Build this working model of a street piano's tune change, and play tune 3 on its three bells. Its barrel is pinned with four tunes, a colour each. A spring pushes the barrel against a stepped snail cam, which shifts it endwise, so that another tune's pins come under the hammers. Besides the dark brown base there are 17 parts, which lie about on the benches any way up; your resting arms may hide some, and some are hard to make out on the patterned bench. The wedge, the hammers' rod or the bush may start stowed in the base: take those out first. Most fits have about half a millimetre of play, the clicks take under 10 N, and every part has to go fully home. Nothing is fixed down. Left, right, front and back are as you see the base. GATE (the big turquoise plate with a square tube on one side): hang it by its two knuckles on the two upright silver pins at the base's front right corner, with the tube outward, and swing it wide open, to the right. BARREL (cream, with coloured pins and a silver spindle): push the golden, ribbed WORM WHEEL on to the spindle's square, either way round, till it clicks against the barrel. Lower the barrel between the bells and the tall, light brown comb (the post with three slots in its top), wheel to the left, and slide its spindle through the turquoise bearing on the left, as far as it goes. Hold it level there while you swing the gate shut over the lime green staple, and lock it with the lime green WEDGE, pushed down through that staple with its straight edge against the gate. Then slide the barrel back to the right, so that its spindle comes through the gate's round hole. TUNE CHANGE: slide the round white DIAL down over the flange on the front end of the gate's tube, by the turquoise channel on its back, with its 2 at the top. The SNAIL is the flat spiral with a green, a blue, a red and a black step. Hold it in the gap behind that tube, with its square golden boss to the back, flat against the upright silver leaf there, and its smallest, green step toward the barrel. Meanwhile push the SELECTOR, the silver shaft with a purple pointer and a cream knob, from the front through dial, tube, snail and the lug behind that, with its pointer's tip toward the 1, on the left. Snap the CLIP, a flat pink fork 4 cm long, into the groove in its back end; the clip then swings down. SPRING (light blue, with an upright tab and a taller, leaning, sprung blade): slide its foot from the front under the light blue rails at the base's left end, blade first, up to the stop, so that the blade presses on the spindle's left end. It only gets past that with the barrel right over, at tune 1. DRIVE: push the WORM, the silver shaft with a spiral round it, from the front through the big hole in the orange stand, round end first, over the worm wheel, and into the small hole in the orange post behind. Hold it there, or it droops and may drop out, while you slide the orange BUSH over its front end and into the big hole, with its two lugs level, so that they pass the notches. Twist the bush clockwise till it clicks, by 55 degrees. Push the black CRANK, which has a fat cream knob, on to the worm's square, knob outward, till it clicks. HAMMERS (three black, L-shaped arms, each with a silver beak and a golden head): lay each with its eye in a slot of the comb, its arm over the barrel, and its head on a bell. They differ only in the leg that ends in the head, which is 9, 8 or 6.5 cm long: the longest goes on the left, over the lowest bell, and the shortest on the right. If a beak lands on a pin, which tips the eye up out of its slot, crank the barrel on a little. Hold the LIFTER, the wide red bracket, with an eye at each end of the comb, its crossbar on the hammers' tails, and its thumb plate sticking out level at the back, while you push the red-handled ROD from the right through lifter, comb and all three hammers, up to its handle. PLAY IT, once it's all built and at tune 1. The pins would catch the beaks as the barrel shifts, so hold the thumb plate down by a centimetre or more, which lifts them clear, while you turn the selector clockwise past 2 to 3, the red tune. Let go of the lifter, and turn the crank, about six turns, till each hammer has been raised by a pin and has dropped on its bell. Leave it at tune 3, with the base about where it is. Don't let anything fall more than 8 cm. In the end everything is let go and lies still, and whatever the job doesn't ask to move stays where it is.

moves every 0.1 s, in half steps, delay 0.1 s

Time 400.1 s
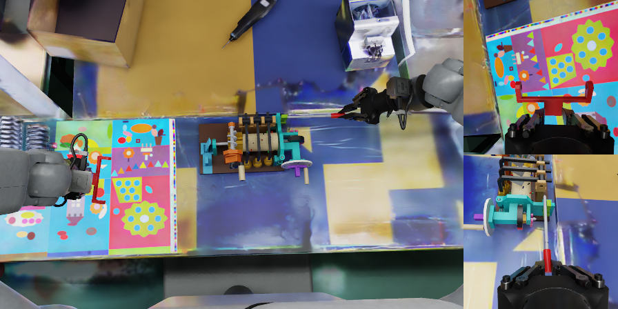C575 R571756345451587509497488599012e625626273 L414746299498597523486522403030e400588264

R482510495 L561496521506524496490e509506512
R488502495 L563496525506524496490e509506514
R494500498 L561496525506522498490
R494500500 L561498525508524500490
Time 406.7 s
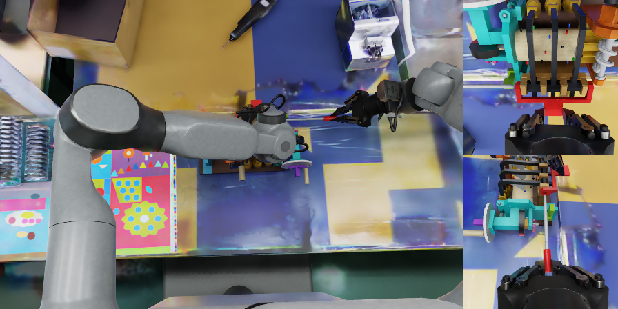C575 R567758344451587508497489599012e624627275 L516755352498583556400501496030e445647299

hold
hold
hold
L500502500
R500500500500498500490 L500504500498502500490
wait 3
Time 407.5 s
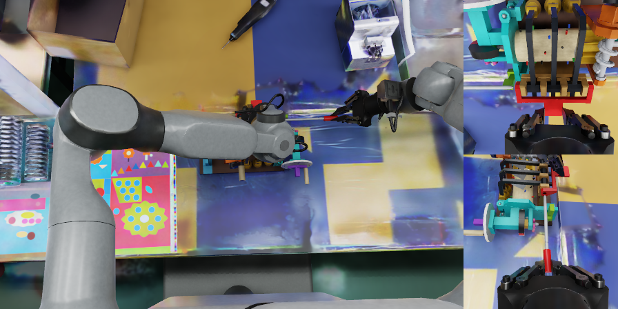C575 R567758344451587508496488599012e624627275 L516756352499583555400501496030e445647299

hold
L498500498
L498500498498498500490
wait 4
R496500500
R492500500
R488500499
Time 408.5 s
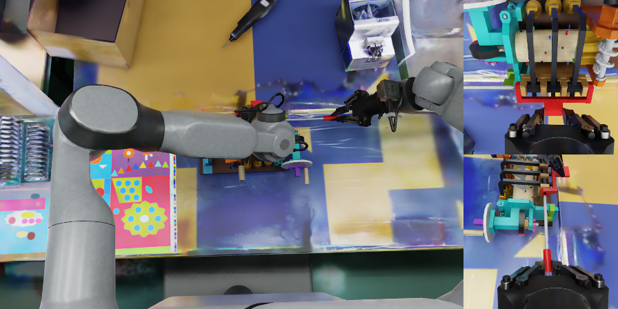C575 R566758344451587508496488599012e624627275 L516756352499584555400501496030e445647299

R486500499
R486500499
R488500497
R488498497
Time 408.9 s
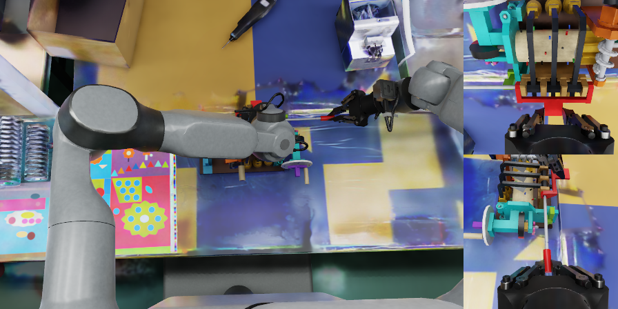C575 R564758344451587508495488599012e623627276 L516756351499584555400501496030e445647299

R490498498
R488498499
R488498499
R492498500
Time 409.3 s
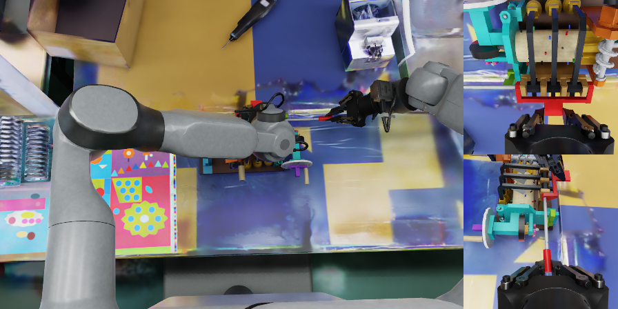C575 R563758344451587508496488599012e623626276 L516756351499584555400501496030e445647299

R496498500
R496498500
R496498500
R496498500
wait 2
R490498500
R482498499
R484498499
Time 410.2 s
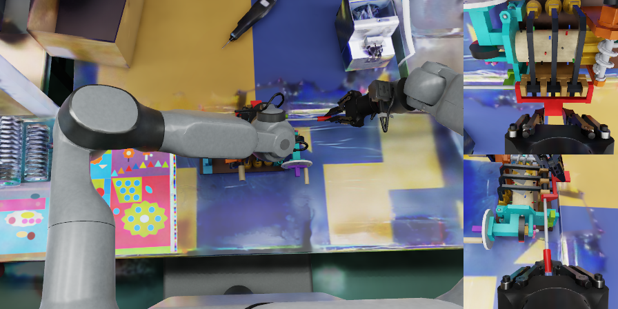C575 R562758344452587508496489599012e623626276 L516756351499584555400501496030e445647299

R478496499
R474496499
R470494499
R468494499
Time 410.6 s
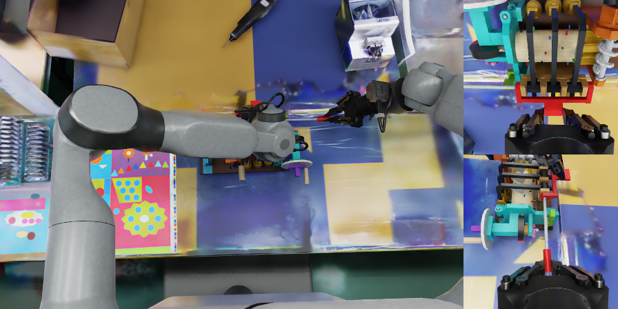C575 R561759344452587508496489599012e622626277 L516756351499584555400501496030e445647299

R476496501
R484498499
R484498499
R488498499
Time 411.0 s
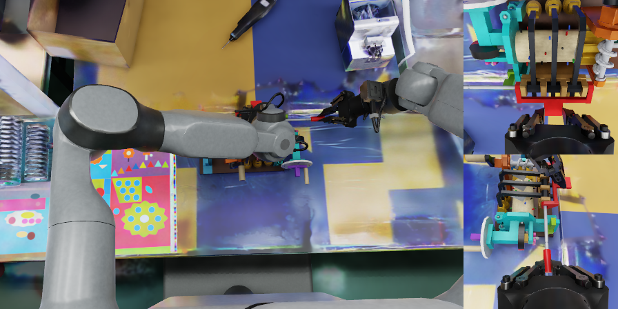C575 R558758344451587508496489599012e621626277 L516756351499584555400501496030e445647299

R492498502
R494498502
R494498500
R494498500
R494498500
R496498500
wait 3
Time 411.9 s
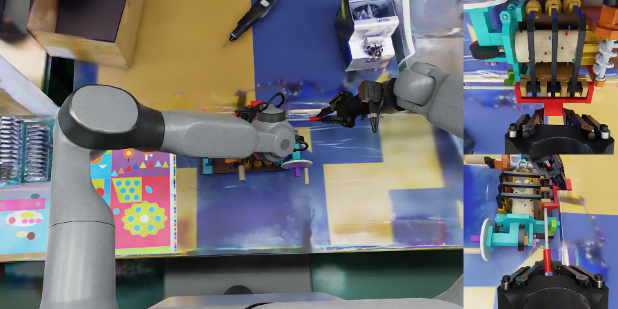C575 R557758344451587508496489599012e621626278 L516756351499584555400501496030e445647299

R490500500
R484500499
R488500499
R490500500
R490500500
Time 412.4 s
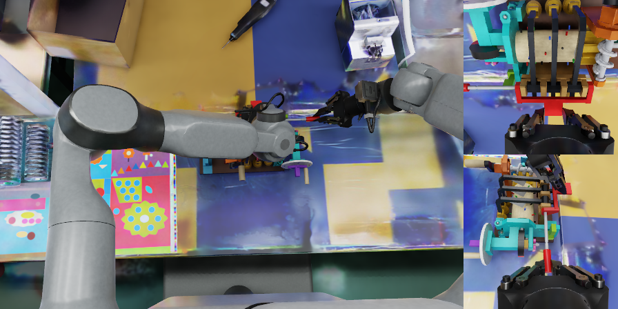C575 R554758344451587508496488599012e621626278 L516756351499584555400501496030e445647299

R486500499
R490500500
R492500500
R490500500
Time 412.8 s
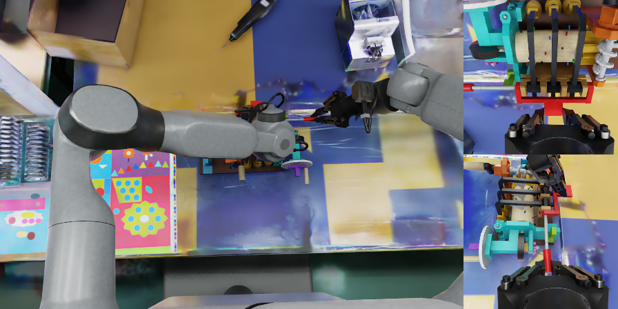C575 R553758343451587508496488599012e620626279 L516756351499584555400501496030e445647299

R488500499
R488500501
R492500502
hold
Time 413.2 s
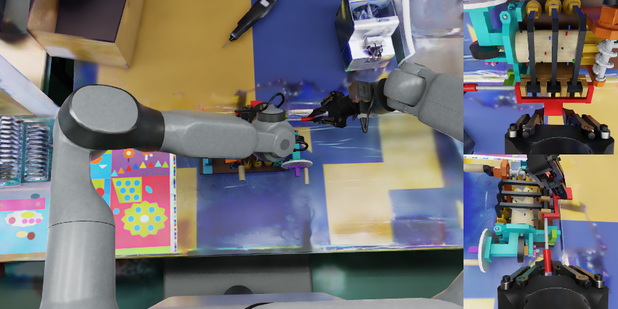C575 R551758343451587508496489599012e620626279 L516756351499584555400501496030e445647299

hold
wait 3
R494500500
R490502500
R486502499
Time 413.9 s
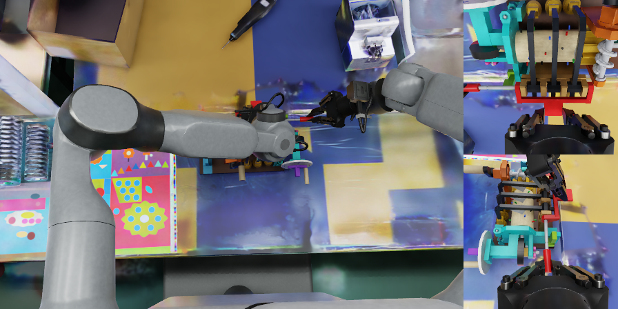C575 R550758343451587508496489599012e619626280 L516756351499584555400501496030e445647299

R486502499
R492502500
R494502500
R494502500
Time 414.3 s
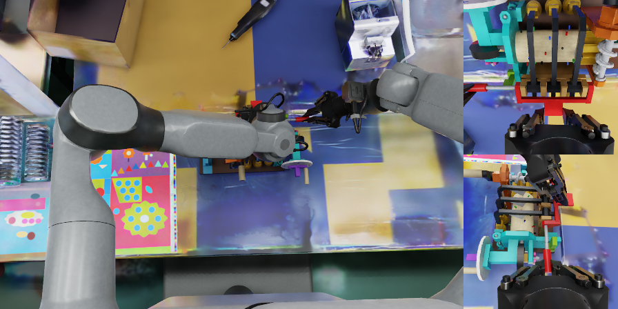C575 R547758343451587508496488599012e618626281 L516756351499584555400501496030e445647299

R494502500
R494502500500498500490
R494502500
R494502500
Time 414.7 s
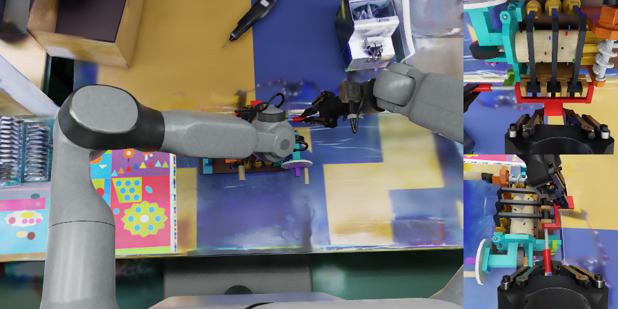C575 R545758343450586508495488599012e618626281 L516756351499584555400501496030e445647299

R496502500
hold
hold
hold
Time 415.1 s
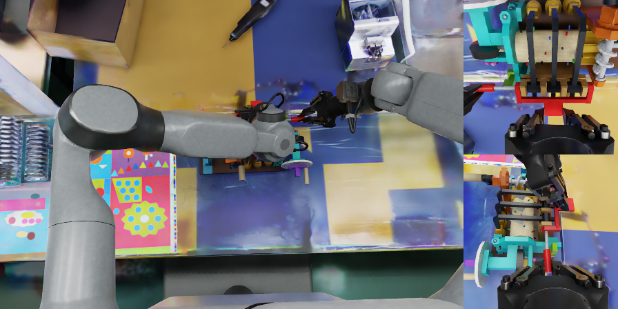C575 R544758343450586507495488599012e617627282 L516756351499584555400501496030e445647299

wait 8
R496502498
R488502497
R482500499
R480500497
R476500497
R476500497
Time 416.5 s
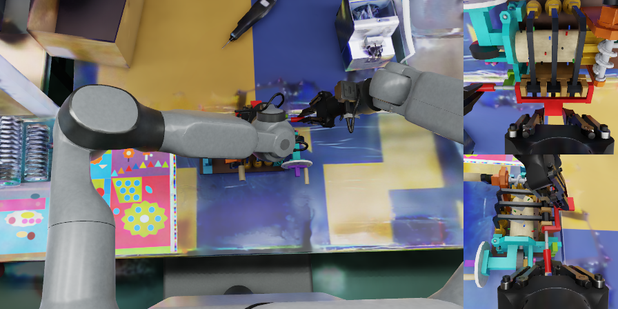C575 R544758343451587507495489599012e617626282 L516756351499584555400501496030e445647299

R472500497
R470498497
R466498496
R464498496
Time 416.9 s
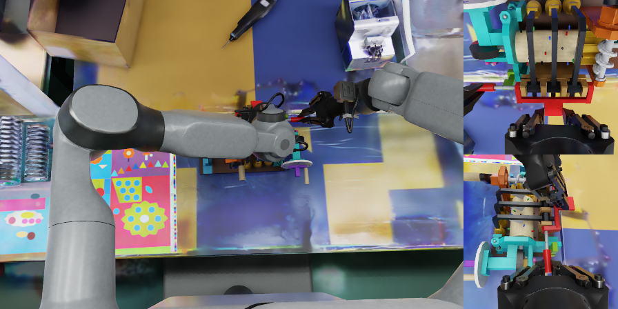C575 R544758343452588508496489599012e616626282 L516756351499584555400501496030e445647299

R464498496
R464498496
R466498496
R466498496
R466498496
R466498496
R466498496
R466498496
R466498496
R466498496
R466498496
R466498496
R466498496
R474498497
R482500497498500504490
R490500498
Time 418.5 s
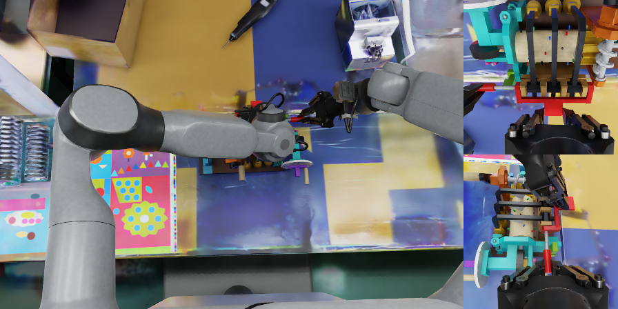C575 R544759343452588508496489599012e616626282 L516756351499584555400501496030e445647299

R498500498498500502490
R490498498
R482496497
R478492495
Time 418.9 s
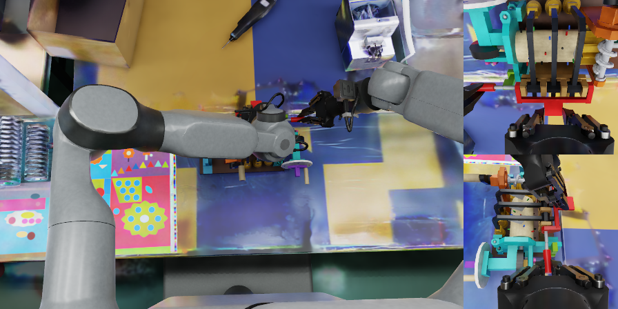C575 R544759343452588507496490599012e616627282 L516756351499584555400501496030e445647299

R472490495500496502490
R472490495
R484494497508498504490
R488494497516498505490
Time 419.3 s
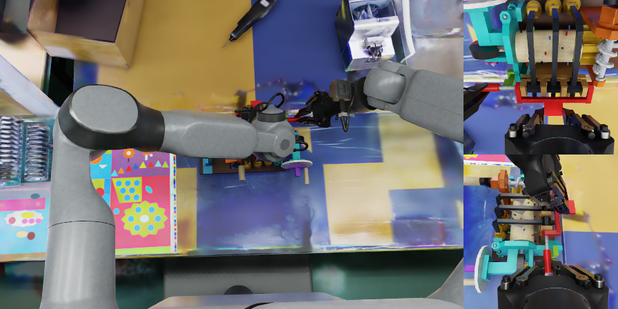C575 R541758343452588507495489599012e616626283 L516756351499584555400501496030e445647299

R494494496518500503490
R496494494516500503490
R496494494502500502490
R496494496488500501490
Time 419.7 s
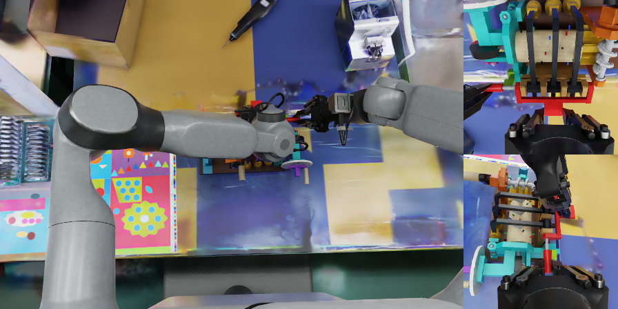C575 R541758343451586517495478598012e618626280 L516756351499584555400501496030e445647299

R496494498482500499490
R496494502482500499490
R496494502482498501490
R496494502482498501490
